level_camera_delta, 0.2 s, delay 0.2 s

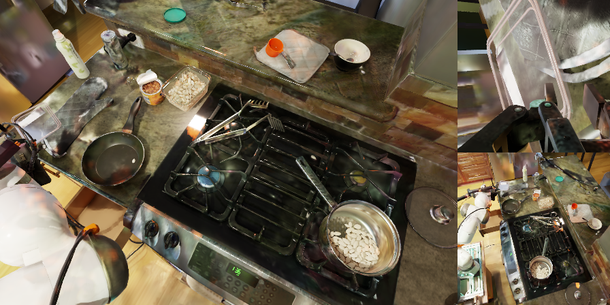R -641 750 415, -13 50 86, 18 86 -48, 29. Camera 987, 2 88 47, 100 -3 0

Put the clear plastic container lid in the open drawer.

R474518536500500500499
